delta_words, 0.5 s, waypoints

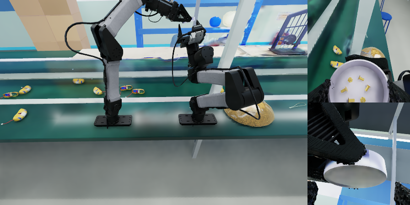R 160 154 741, -18 -76 62, 98 -17 8, 82. L 150 129 738, 92 39 -2, 6 -17 -98, 57. Camera 587, -1 65 76, 100 2 0

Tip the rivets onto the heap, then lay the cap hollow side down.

R open 1 L right 3 down 6 away 3 tipleft 1 close 11
